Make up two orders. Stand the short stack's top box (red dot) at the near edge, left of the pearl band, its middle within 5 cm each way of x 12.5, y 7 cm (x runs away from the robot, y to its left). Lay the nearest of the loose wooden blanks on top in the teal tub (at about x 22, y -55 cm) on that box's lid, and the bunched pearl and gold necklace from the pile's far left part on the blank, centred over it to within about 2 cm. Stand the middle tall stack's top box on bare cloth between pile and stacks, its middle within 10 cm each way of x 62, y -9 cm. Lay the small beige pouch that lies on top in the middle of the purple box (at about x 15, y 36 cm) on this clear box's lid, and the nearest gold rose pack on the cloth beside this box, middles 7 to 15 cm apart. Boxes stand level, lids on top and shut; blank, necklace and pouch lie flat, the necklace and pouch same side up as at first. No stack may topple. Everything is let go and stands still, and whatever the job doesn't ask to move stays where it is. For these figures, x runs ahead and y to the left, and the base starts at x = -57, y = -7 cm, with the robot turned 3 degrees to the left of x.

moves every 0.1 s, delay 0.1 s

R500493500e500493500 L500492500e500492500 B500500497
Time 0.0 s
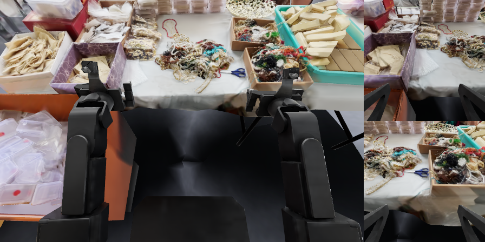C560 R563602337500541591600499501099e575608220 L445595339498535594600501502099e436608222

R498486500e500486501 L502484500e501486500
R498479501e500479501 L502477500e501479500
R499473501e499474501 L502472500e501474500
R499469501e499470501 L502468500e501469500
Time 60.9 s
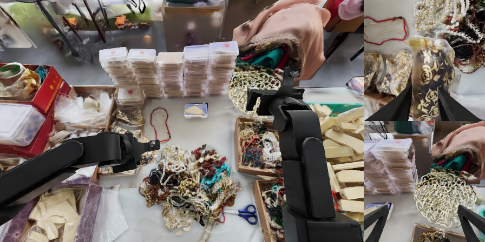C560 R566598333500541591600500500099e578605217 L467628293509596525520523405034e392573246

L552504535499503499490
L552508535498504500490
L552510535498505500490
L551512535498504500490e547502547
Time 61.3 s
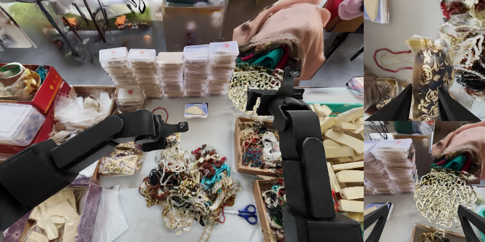C560 R566598333500541591600500500099e578605217 L487628307512596525513523404034e409581262

L549514535498504501490e547497546
L547514535499506502490
L549514533498505501490
L541520527498504502490
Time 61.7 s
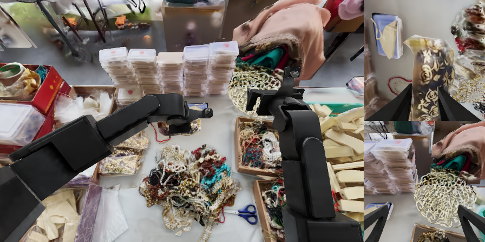C560 R566598333500541591600500500099e578605217 L508632323515596523505523403034e428580279

L533526524499503502490
L518534512498501502490
L509538504497499503490
L505538499497499503490
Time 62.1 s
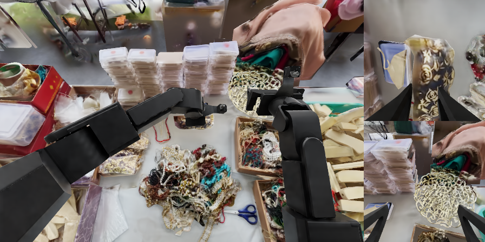C560 R566598333500541591600500500099e578605217 L515641329515596523503523403034e439579284

L506536497498500502490
L506530495
L505526494497500502490
L504522493
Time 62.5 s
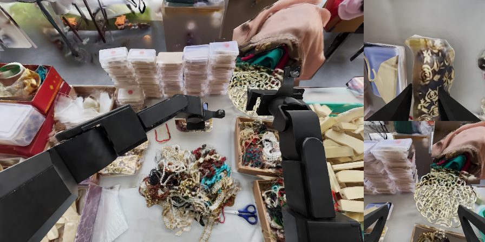C560 R566598333500541591600500500099e578605217 L516650330514596523503523403034e443580285

L504520493
L504514493
L504510492
L505506492
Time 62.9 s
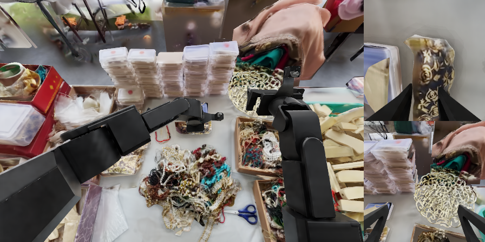C560 R566598333500541591600500500099e578605217 L515654330513597523503523403034e445580285

L506506493
L506505493
L506505493
L505504494
L502503497
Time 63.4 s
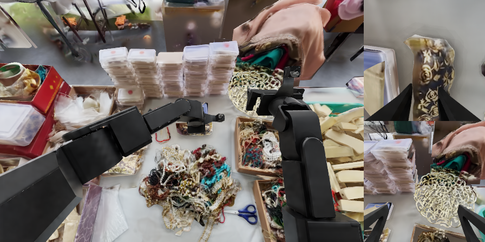C560 R566598333500541591600500500099e578605217 L517655329513597521502521402034e446581285

hold
hold
hold
hold
